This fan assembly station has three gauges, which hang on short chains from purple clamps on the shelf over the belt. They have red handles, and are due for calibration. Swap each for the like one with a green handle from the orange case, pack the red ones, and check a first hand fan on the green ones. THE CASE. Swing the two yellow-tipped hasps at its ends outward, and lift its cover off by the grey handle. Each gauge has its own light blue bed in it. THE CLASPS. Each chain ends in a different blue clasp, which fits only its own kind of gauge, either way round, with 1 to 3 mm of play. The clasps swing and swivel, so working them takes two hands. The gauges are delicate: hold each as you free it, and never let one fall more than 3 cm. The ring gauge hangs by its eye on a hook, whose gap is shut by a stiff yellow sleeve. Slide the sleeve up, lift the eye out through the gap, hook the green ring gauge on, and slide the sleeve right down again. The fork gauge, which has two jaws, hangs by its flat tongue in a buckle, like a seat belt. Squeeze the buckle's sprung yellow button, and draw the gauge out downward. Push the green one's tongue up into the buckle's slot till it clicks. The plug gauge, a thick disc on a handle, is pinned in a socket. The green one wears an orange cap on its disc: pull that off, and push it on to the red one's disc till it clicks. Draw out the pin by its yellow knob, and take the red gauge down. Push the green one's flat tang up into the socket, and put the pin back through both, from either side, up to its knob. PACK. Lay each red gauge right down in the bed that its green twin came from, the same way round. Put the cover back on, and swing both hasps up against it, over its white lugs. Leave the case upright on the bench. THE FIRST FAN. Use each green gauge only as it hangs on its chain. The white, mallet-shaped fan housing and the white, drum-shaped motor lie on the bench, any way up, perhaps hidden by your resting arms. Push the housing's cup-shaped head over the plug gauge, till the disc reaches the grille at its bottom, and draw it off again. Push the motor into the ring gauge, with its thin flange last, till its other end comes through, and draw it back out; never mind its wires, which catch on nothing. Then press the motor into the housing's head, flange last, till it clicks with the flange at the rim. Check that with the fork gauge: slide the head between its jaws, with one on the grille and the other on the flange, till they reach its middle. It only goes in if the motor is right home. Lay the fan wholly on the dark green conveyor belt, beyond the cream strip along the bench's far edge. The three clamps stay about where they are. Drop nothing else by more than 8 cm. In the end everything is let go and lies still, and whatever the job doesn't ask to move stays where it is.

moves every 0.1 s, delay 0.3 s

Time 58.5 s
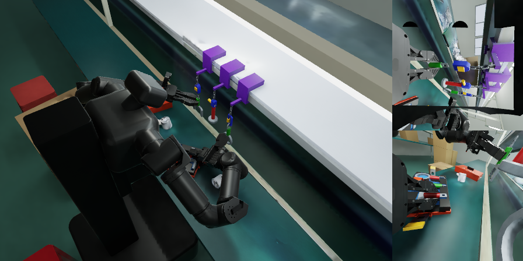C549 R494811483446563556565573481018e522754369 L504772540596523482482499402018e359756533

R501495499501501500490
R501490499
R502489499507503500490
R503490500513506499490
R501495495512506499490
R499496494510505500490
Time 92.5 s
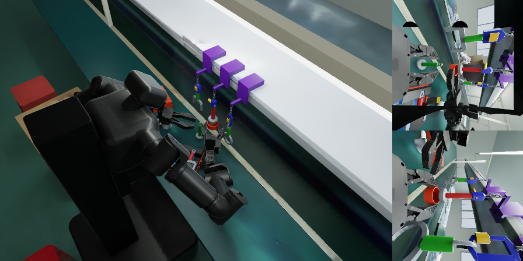C549 R523784514504500600600498496059e528750375 L500790519597522486486500401041e356762517

L526455491497502489500
L522467494498502493500
L512482497499501496500
L504492498
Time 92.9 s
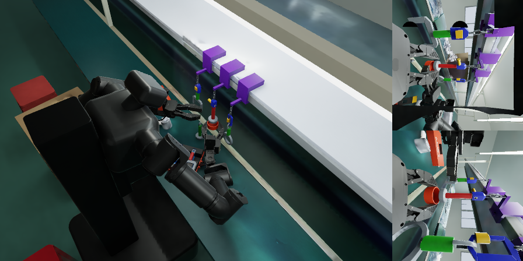C549 R523784514504500600600498496059e528750375 L509768515598503483483499402041e361766517

L500499499
hold
hold
R500496502501500501500
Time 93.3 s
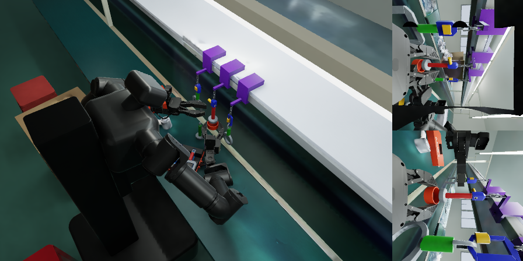C549 R523784514504500600600498496059e528750375 L513761514598498481481499402041e366769518

R500492504503500501500
R500490504503500500500 L512499497500499501500
R500493502 L524498494501497501500
R500492500 L526495492
R500492499 L524497493
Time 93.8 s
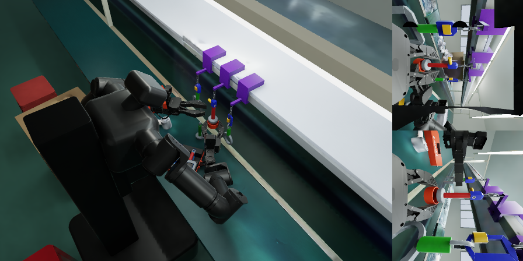C549 R523782515504498600600499496059e528751375 L514762514598499482482499402041e367770518

R501495499 L515500498500500500460
L505500499500500500460
L501502500500500500470
L500502500500500500483
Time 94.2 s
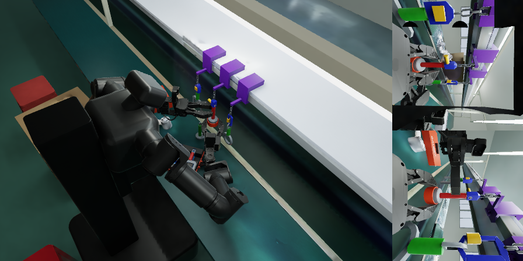C549 R523779516504497600600499496059e529750375 L523761512599499484484500401036e375775518

L500502500500500500483
L500502500500500501483
L500502500
hold
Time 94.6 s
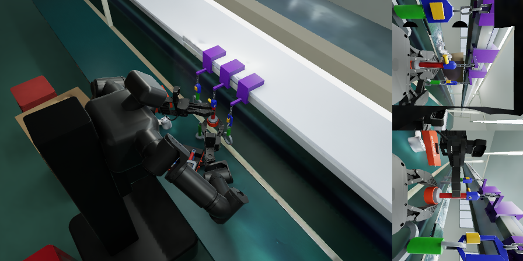C549 R523779515504497600600499496059e529750375 L524760512599498484484500401018e376775518

hold
hold
hold
hold
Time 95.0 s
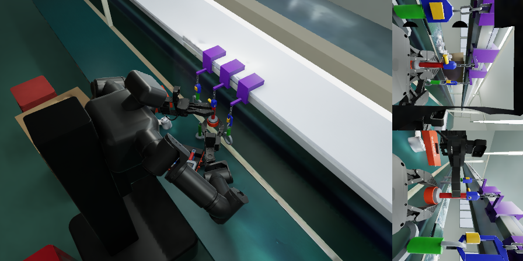C549 R523779515504497600600499496059e529750375 L524760512599499484484500401018e376775518

R500496500
R500493500
R501491500
R501492500
R500492500
R501492500
R501493500
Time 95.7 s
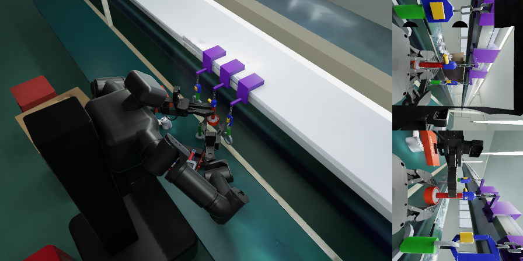C549 R523776515504497600600499496059e529748374 L524761512599499484484500401018e376775518

R501494501
R501498501
R501501501
hold
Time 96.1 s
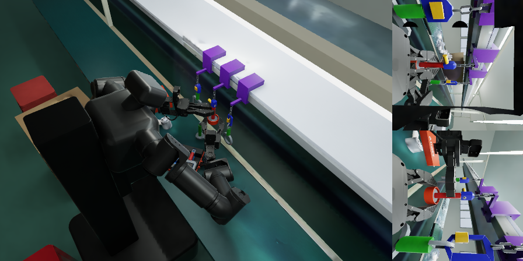C549 R523775515504498600600499496059e530747373 L524760512599499484484500401018e376775518

hold
hold
hold
R500500500500500501514
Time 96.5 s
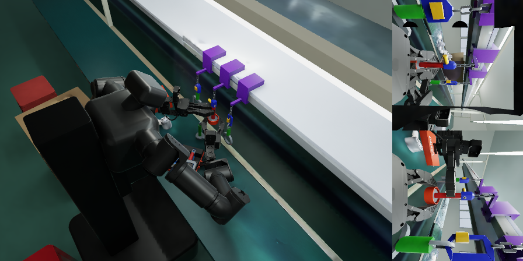C549 R523775515504497600600498496059e530748374 L524760512599499484484500401018e376775518

R500500500500500500510
R499501500500500500507 L500501500500501500515
R498502500 L500500500500501500515
R498502500 L500499501500500499512
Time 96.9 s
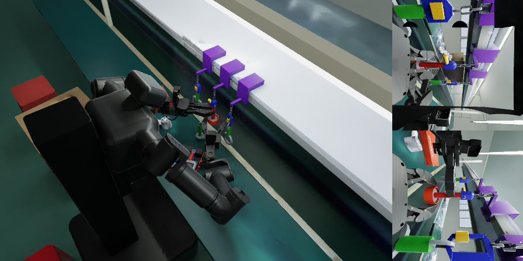C549 R524775515504497600600499496064e530748374 L524760512599499484484500401018e376775518

R499502500 L500494500500500498505
R496503483500504500500 L484497502
R494503467500509500500 L468498505
R490490466500508499472 L466498505513504496500
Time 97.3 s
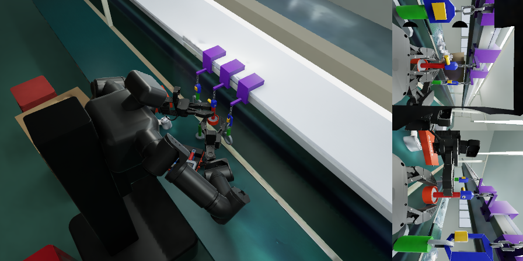C549 R524774515504497600600499496068e530747373 L524761512599499484484500401030e375774519

R488474473501506498472 L472496504525508492500
R496467488503504500479 L481498507532508489500
R503468501504501502492 L487499508534508488500
R506479504 L490496512535506487500
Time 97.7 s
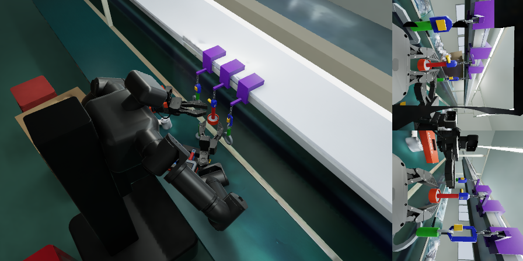C549 R522771505515496599599497485055e528745367 L513760513598497479480514403031e367769521

R503491501e498501498 L491493516536504485500
Re497502497 L495491516537502485500
L499488515538499486500
L505483510538497488500
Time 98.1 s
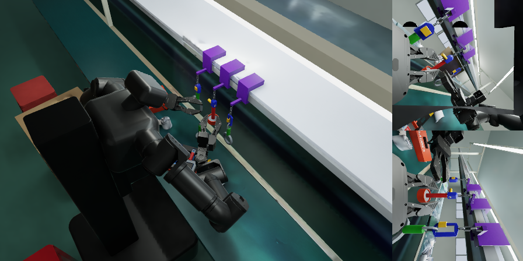C549 R522762504517492598599499483041e528742364 L507759516594494466478563426031e366764530

L510480506538495490500
L510479501531496492500
L508481499524497493500
L504490498513499496500
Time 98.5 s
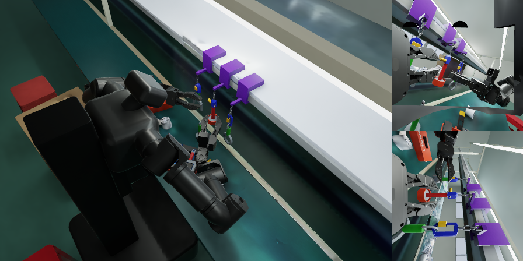C549 R522762504517492598599499483041e528742363 L508755522594498466493596473031e368762535

L500494497503500499500
L499499498
L499499498
hold
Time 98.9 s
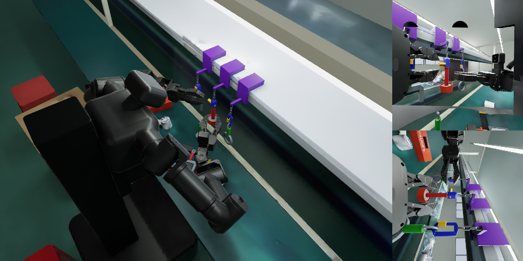C549 R522762504517492598599499483041e528742363 L511750522595500470500600500031e369761537

L499499498
hold
hold
hold
hold
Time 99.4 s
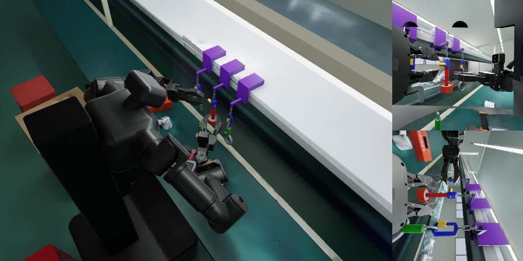C549 R522761504517492598599499483041e528742363 L511749522595500470500600500031e369761537

R501498511500499500500
R502495521500497500500
R504493524 L511500495500499500500
R505494522 L521499490499498501500
R502497514500499500460 L524496488
R501497505500499500460 L523496491
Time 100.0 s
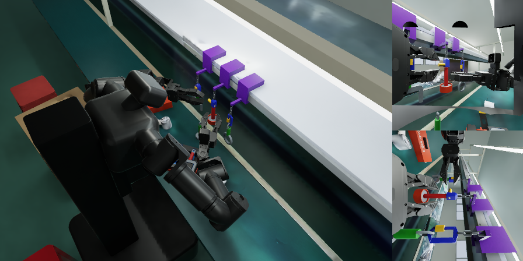C549 R522761509514493599599499485041e529743366 L511749522596501471500600501031e370762537

R502499501500500500470 L514499497500499499469
R501499500500500500483 L505500500500499499469
R501499500501500500483 L501500500500500500478
R501500501501501500483 L501500500500500500487
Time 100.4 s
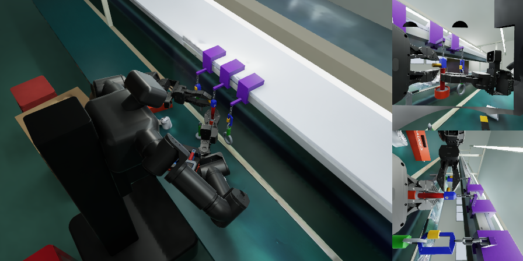C549 R523760513513493599599499487018e530745370 L520749518596501472499600500027e378766537

L498500504500500500487
L495500508500500500487
L493500511
L493500511
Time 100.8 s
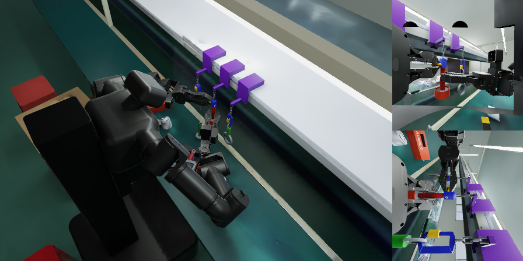C549 R523760513514492599599499486018e530745370 L520749518596501472499600500013e378766537

R500506500 L496500507
R500512500 L499501503
R500509500
R499503500
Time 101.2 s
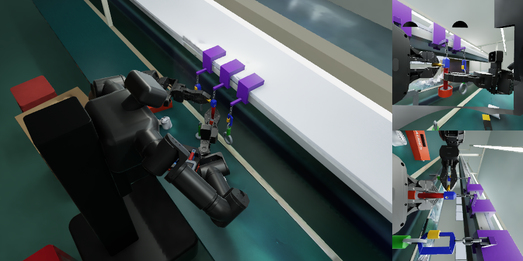C549 R523760513514492599599499486018e529745370 L518749522596501472499600500013e376764538

hold
hold
hold
hold
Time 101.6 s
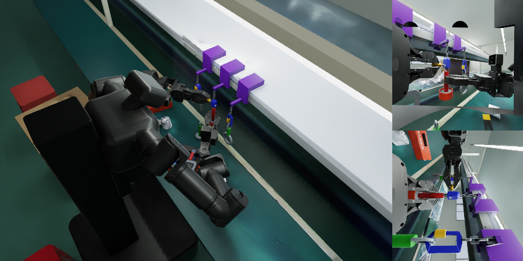C549 R523763513514492599599499485018e529747370 L517749522596501472499600500013e376764538

hold
L502500497
L505500493
L506500491
L506499490
R499512500499499500490 L504499493
R498525499 L501500496
R490529494491497507490
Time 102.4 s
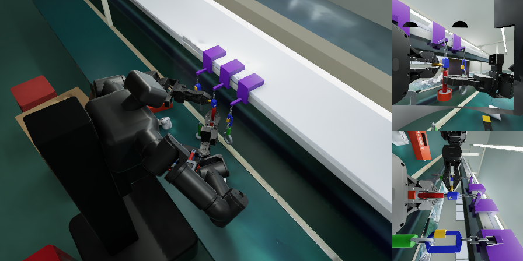C549 R523763513514492599599499485018e529747370 L519749520596501472499600500013e377765538

R481524490484495512490
R476512487482493513490
R474510486481492514490
R474507486481492514490
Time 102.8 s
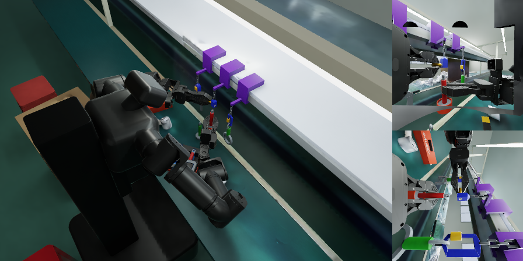C549 R520773512511502599599505489018e528746369 L520749519596501472499600500013e378766538

R475507486481493514490
R476505487481493513490e506485498
R476506487481492513490e507490504
R477506488482492514490
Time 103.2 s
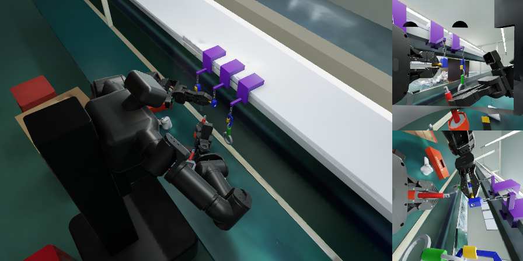C549 R508780506496533594597525496018e532736364 L520749519596501472499600500013e378766538

R477507489482493514490
R478507489481493513490
R478508489481492513490
R478508490481492513490
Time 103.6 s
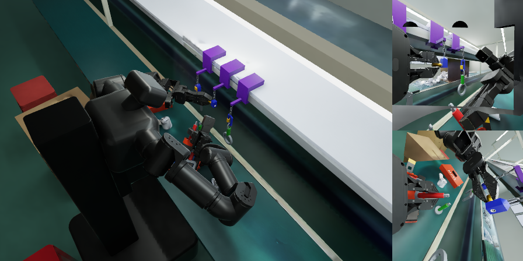C549 R496785499475556579589546496018e535732367 L520749519596501472499600500013e378766538

R478510489481493514490
R477511488481493514490
R477512488480492514490e504511538
R482517491485494511490e500513531
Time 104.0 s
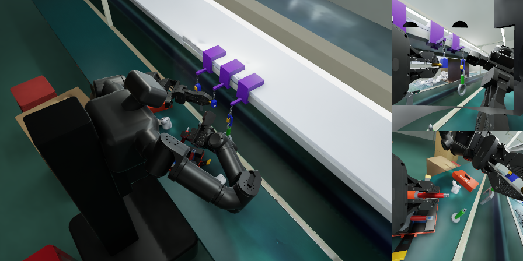C549 R485789493454569556578562489018e540733379 L520749519596501472499600500013e378766538

R488521495490497508490
R493527495494498504490
R497529498
R498517498
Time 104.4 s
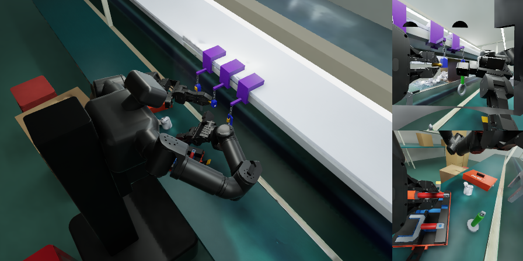C549 R477795489437570534568571480018e541736391 L520749519596501472499600500013e378766538

R498505497
hold
hold
hold
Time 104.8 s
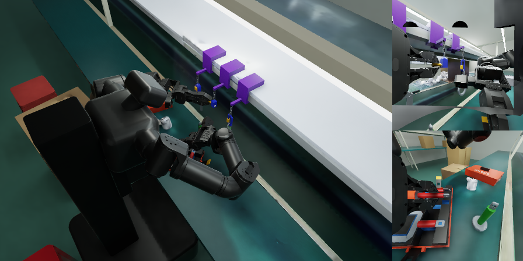C549 R476804488436570531567571478018e540740394 L520749519596501472499600500013e378766538

R500502498
R501505498499499501490
R501506498
R501506499
R500506499499499500490
R500506498
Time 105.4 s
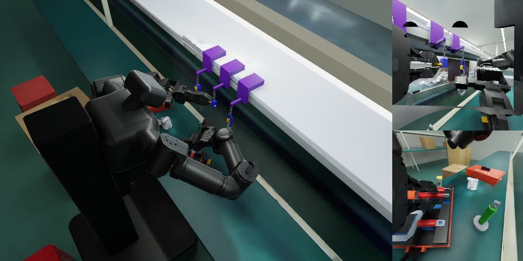C549 R476805487435569530566572478018e540740394 L520749519596501472499600500014e378766538

R500505498
R500506497
R500505497
R500504496
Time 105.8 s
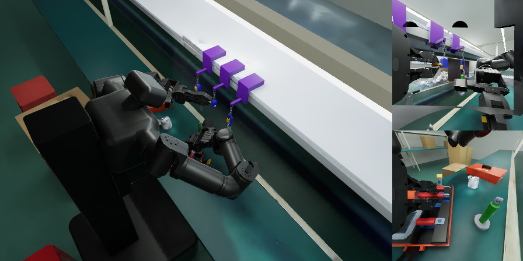C549 R476807487435570529567571478018e540741395 L520749519596501472499600500014e378766538

R500505496
R500504497
R500504498
R500506498
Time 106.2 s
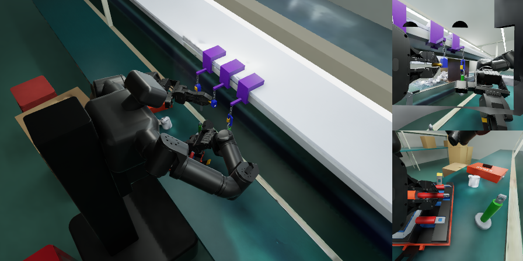C549 R476809486435570529567571478018e539741394 L520749519596501472499600500014e378766538

R500507498
R497506499
R495506500
R497506500
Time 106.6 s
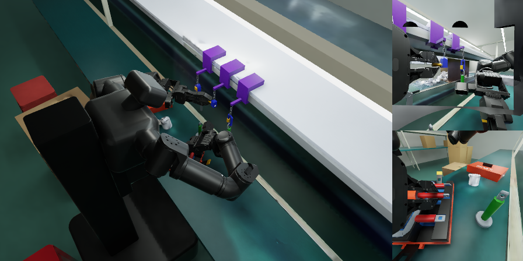C549 R476811486435570530567571478018e539742394 L520749519596501472499600500014e378766538

R500505500
R501503499
R500501499
hold
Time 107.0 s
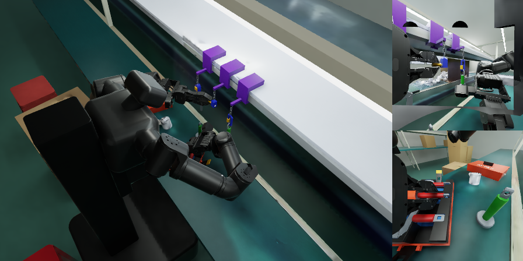C549 R476813487435570529567571478018e538743395 L520749519596501472499600500014e378766538

hold
R499500499500499501514
R499500499500499501508
R500500500500500500506
hold
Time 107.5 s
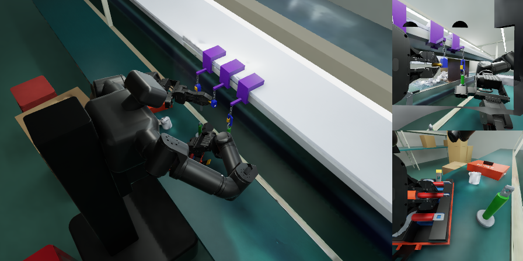C549 R476813486434570529566572478019e538743395 L520749519596501472499600500014e378766538

R506493498497500493505
R512487495495500487505
R517474496501500489500
R522469494506500493500
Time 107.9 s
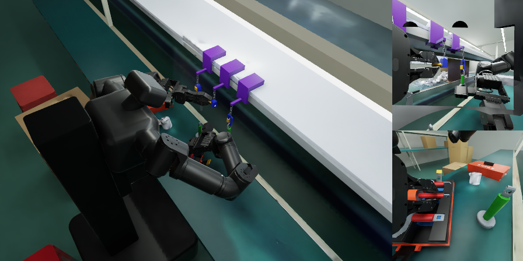C549 R476813486435571528568570477025e539742395 L520749519596501472499600500014e378766538

R519478500514500490512
R512487505522500487512
R504490505523500488510
R506492505522501488505
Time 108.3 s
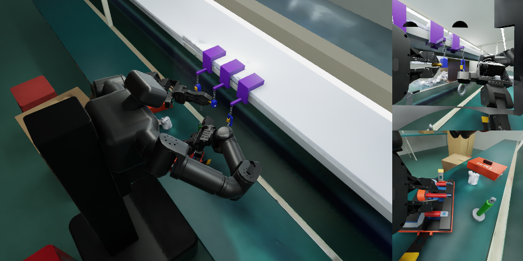C549 R483804484447579531577560480031e541737390 L520749519596501472499600500014e378766538

R510492512522500487500e484504466
R514492516521500486500e485507474
R518495523520503485500
R519500526518505485500
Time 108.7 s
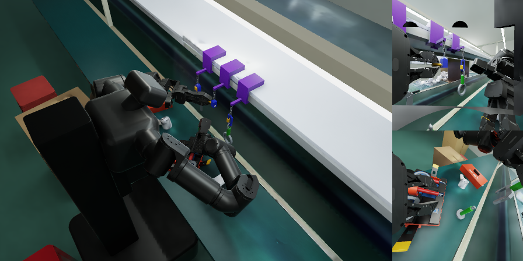C549 R488800489463572558589547499041e537736374 L520749519596501472499600500014e378766538

R515505523517506487500
R513509520517508488500
R511513517516509489500
R509514516516509489500
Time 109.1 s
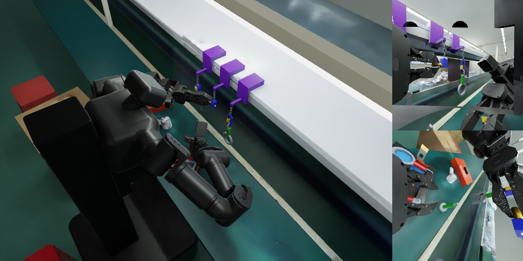C549 R497797500483557580597523505042e531741368 L520749519596501472499600500014e378766538

R508513513513508491500
R506514511510507493500
R503508506506504496500e485517504
R498506501e492508499
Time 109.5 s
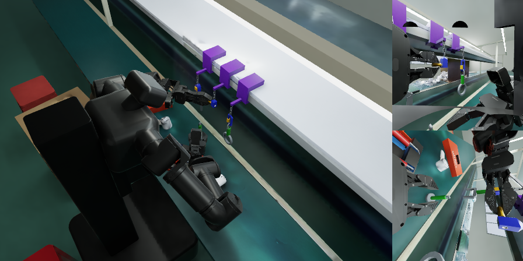C549 R504799508503536593600504495042e524751368 L520749519596501472499600500014e378766538

hold
hold
hold
hold
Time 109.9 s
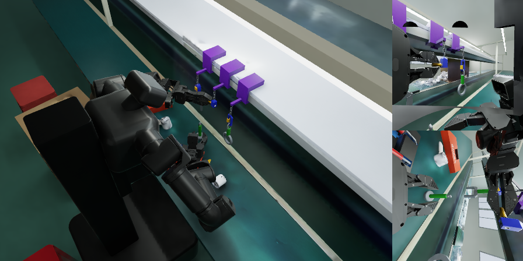C549 R505802510509529595600500490042e520757370 L520749519596501472499600500014e378766538

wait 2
R502503510
R503507520500500501500
R504506524
R505505522
R503502513501501500460
R502499504500501500460
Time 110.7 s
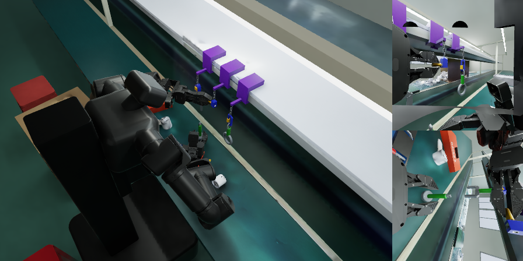C549 R505804515509529595600501491042e519759374 L520749519596501472499600500014e378766538

R501499500500500500468
R500500500500500500483
R501487500500500500483
R501474500500500500483
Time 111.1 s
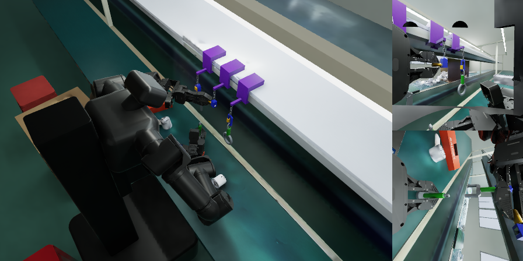C549 R506805520509529595599501490018e519761378 L520749519596501472499600500014e378766538

R515454496
R527444490501502499490
R535438487501503498490e514473477
R533439486e511472477
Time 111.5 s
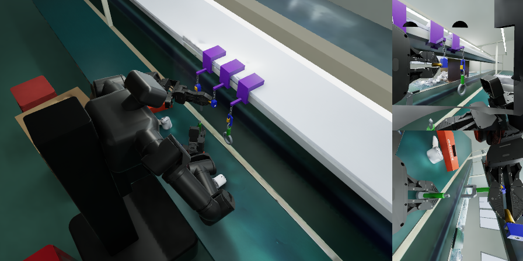C549 R507799519509530595599502490018e521759376 L520749519596501472499600500014e378766538

R529450488501502499490
R524461491
R511478495
R505491499
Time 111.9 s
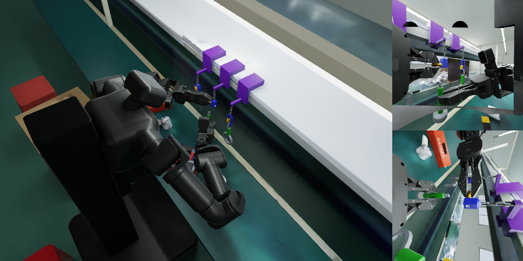C549 R521775513512530595599502487018e527748368 L520749519596501472499600500014e378766538

hold
hold
hold
R499496500
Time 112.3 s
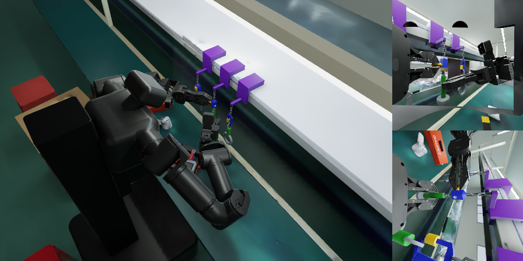C549 R523770512513529595599501486018e529743366 L520749519596501472499600500014e378766538

R499494500
R499494500
R500494500
R500493499
R501493500
R501493500
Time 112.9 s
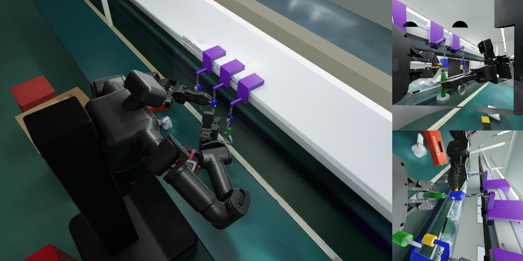C549 R523768512513529595599501487018e529743366 L520749519596501472499600500014e378766538

R501493500
R501494500
R501496500
R500498500
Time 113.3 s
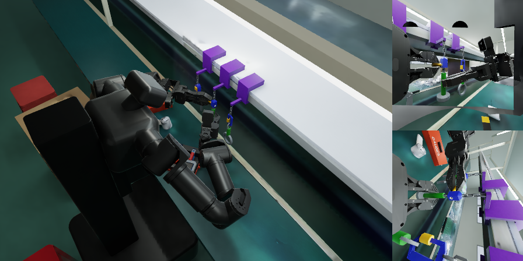C549 R523766512513529595599501487018e529742366 L520749519596501472499600500014e378766538

R500498500
R500498500
hold
hold
